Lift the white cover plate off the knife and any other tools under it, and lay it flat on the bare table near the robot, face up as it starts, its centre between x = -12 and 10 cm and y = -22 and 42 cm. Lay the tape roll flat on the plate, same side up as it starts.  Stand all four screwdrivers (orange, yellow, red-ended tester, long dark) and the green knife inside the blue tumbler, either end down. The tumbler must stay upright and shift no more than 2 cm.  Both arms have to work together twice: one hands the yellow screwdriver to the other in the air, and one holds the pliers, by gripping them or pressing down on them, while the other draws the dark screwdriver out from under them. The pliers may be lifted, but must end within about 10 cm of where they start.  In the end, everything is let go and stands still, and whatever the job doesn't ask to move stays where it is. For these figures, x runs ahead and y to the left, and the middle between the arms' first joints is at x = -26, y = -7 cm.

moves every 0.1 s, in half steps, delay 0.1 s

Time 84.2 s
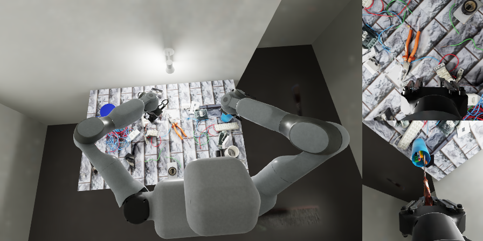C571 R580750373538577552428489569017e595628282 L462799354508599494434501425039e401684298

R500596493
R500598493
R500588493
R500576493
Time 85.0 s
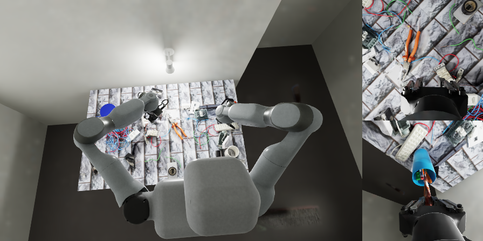C571 R579779372538577551428490569017e591642301 L462799354508599494434501425039e401684298

R501516502500502500524
R500506500500502500524e489500505
R498500501500500500520e490496500
R501500502500500500505
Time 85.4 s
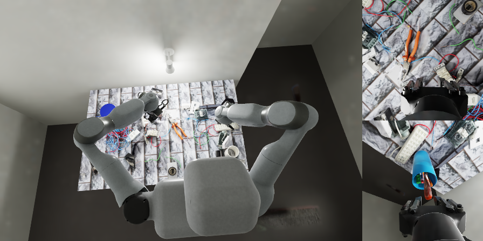C571 R579782372539577550428491569037e590644303 L462799354508599494434501425039e401684298

hold
hold
hold
hold
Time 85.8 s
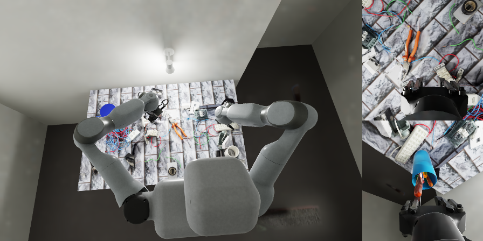C571 R579782372539577551428491569039e590644303 L462799354508599494434501425039e401684298

hold
hold
hold
R495490493
R491480487
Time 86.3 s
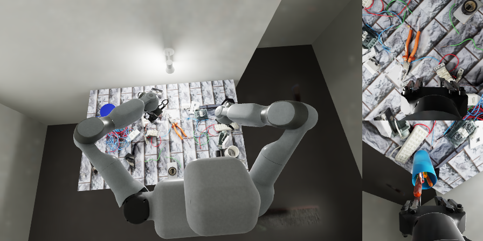C571 R579782372539577551429490569039e590642302 L462799354508599494434501425039e401684298

R477454470
R465434459
R459422458e479438444
R459422458e477438438
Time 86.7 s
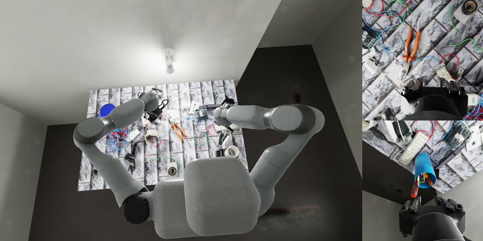C571 R575773365539578549429491570039e590637297 L462799354508599494434501425039e401684298

R470438470
R479460483
R490482490
R495494496
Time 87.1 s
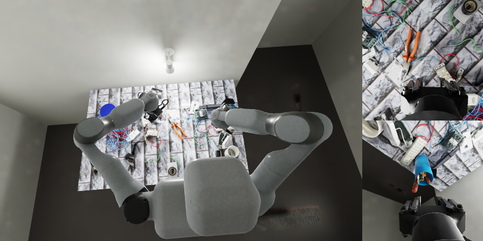C571 R570763360539577550429490570039e587629289 L462799354508599494434501425039e401684298

hold
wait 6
L509502496
L520506491501502502500
L545518477501504502495
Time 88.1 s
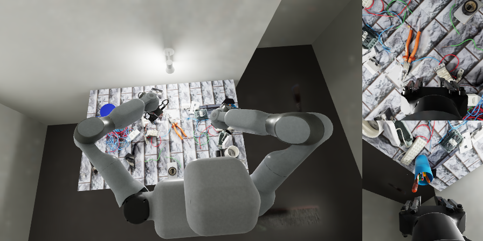C571 R570762360539577551429490569039e587629288 L463799353508600494434501425039e402684299

L566528465501506502495
L590536451501508502489
L607540444501510502491
L617544437501510502487
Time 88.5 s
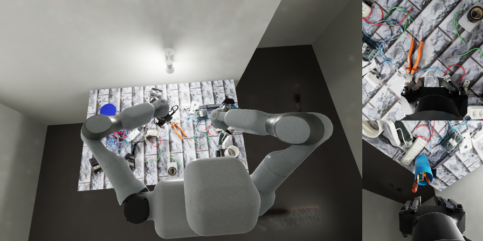C571 R570762360539577551429490569039e587629288 L477805346506600496432501427031e409687304

L614546437502510503491
L614546437502510503488
L615544438503510501492
L616544440503510501490
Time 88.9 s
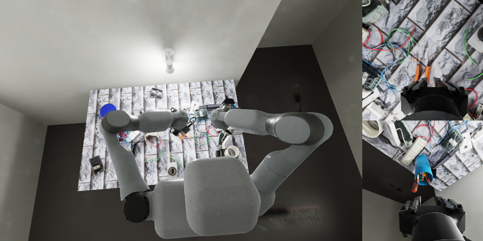C571 R570762360539577551429490569039e587629288 L503815333503600498427501432015e427695314

L616544440501510502493
L602544447501508502493
L586544459501506502500
L554552476501504502495
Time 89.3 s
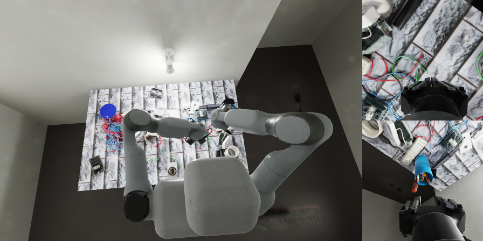C571 R570762360539577550429490569039e587629288 L524824321501600499423500437001e444704318

L527558489
L502552499e508546494
L500538500e503536493
L498524504
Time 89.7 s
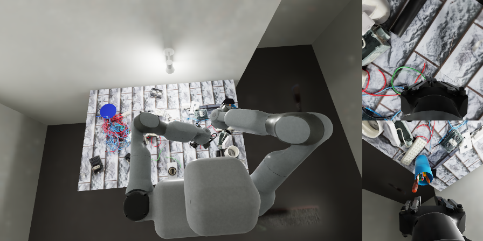C571 R570762360539577550429490569039e587629288 L527833320501600500422501438000e450711318

L496518512
L490512521
L488506525
L484502530
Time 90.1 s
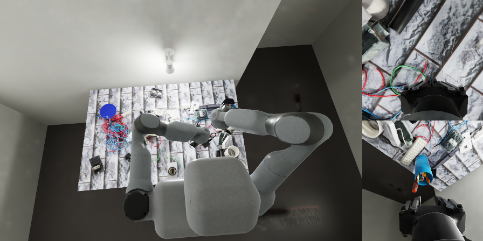C571 R570762360539577550429490569039e587629288 L527836322501600499422501438000e450714317

L483500531
L483500531
L483502531
L483502528
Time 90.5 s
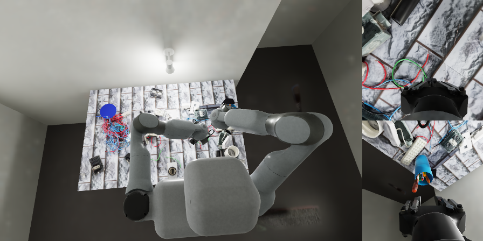C571 R570762360539577550429490569039e587629288 L525836327502600499422501438000e449713318

L485500527
L490500517
L494500509
L495500503
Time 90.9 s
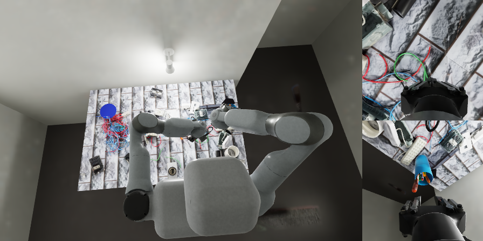C571 R570762360539577550429490569039e587629288 L523836331501600499422501437000e448712318

L495500503
L497500502
L497502502
L497502502
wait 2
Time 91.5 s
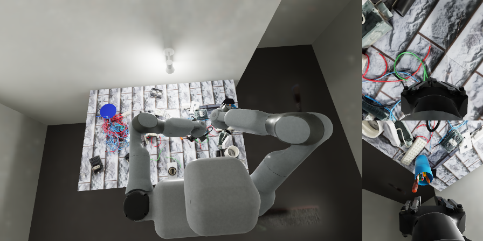C571 R570762360539577550429490569039e587629288 L523836331501600500422501437000e448712318

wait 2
L501492497
L501482497
L502456499502500499514
L503436498502500499505
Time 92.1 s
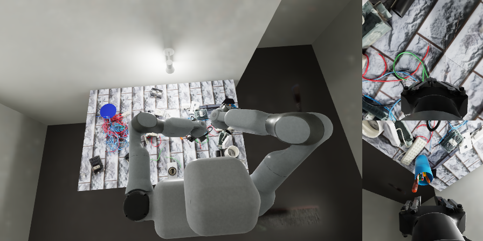C571 R570762360539577550429490569039e587629288 L522832331501600500422500437002e446709318

L481420501500500500511
L458410502499500498507
L438410508501500497522e415442485
L433414505502502499517e415448478
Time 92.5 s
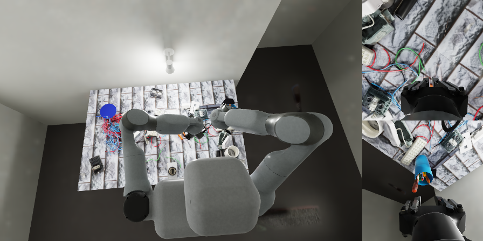C571 R570762360539577550429490569039e587629288 L515818331501600499422500437014e438700317

L443430502502502499520
L458442502501502497512
L474462501499500498510
L484474501500500500505
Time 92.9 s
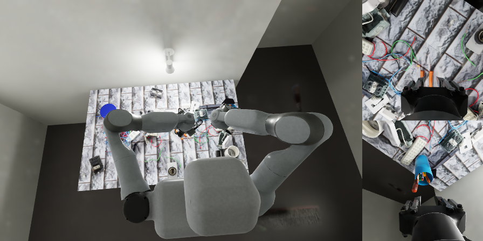C571 R570762360539577550429490569039e587629288 L503805332501600499422500437037e425691313

L497486499
L501494502
hold
hold
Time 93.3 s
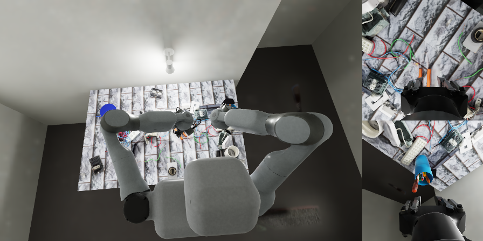C571 R570762360539577550429490569039e587629288 L502804332501600500422500437039e423690312

hold
hold
hold
hold
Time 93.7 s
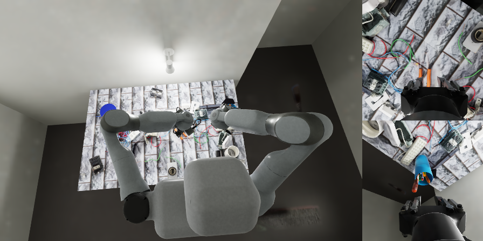C571 R570762360539577550429490569039e587629288 L502804332501600500422500437039e423690312

hold
hold
hold
hold
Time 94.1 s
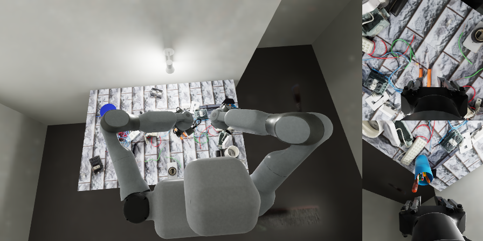C571 R570762360539577550429490569039e587629288 L502803332501600500422501437039e423690312

hold
hold
hold
hold
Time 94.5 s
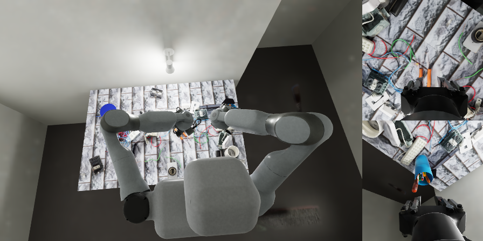C571 R570762360539577550429490569039e587629288 L502803332501600500422501437039e423690312

done
